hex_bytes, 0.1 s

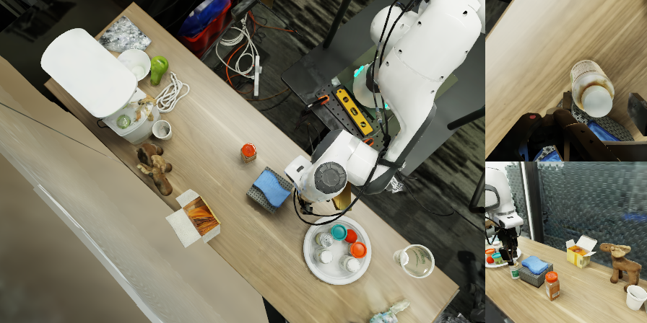R 186 1069 105, 0 100 0, -4 0 -100, 51. Camera 1165, 0 98 19, 100 0 0

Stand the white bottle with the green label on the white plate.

8047F67FC8008008005FE
